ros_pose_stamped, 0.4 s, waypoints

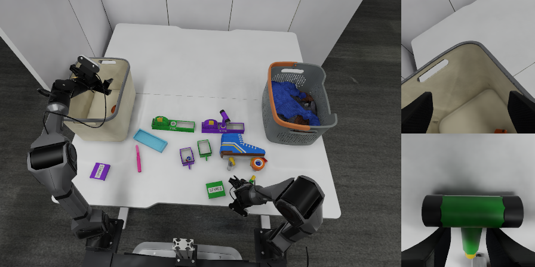R 208 -239 16, 41 -25 -88, 50 86 -1, 36. L 552 388 283, 85 -17 -50, -39 -84 -37, 72. Camera -98 -29 973, 51 1 -86, 5 -100 2
right_pose: {position: {x: 0.2080, y: -0.2390, z: 0.0160}, orientation: {x: 0.252, y: 0.935, z: -0.069, w: 0.239}}
right_gripper: {position: 0.0357}
left_pose: {position: {x: 0.5516, y: 0.3875, z: 0.2827}, orientation: {x: -0.820, y: 0.275, z: -0.498, w: 0.060}}
left_gripper: {position: 0.0717}

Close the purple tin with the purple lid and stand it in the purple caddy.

right_pose: {position: {x: 0.2064, y: -0.1990, z: 0.0637}, orientation: {x: 0.188, y: 0.951, z: -0.049, w: 0.241}}
right_gripper: {position: 0.0358}
left_pose: {position: {x: 0.4386, y: 0.3805, z: 0.2768}, orientation: {x: -0.852, y: 0.246, z: -0.456, w: 0.068}}
left_gripper: {position: 0.0903}
